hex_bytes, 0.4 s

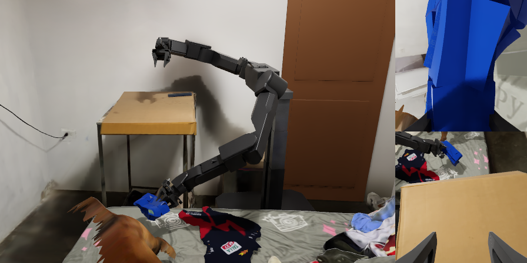R -214 320 1974, -8 66 -74, -99 -1 10, 49. L -169 826 1310, -74 57 -36, 49 82 28, 38. Camera 585, 0 34 94, 100 0 0

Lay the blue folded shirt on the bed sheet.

8008008008008008007F07FF99797181E7CE805FFF
